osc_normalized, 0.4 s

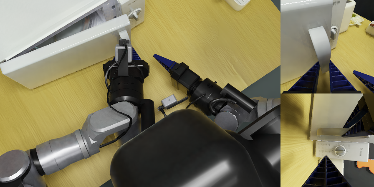R 340 -197 97, 93 33 -19, 18 6 98, 0. L 398 -133 142, 72 -47 -50, -54 -84 0, 23. Camera 131 0 1116, 14 -9 -99, -56 -83 0

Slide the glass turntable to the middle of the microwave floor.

[0.000, 0.000, 0.000, 0.000, 0.000, 0.000, 1.00, 0.094, -0.028, 0.002, 0.008, 0.001, 0.076, 1.00]
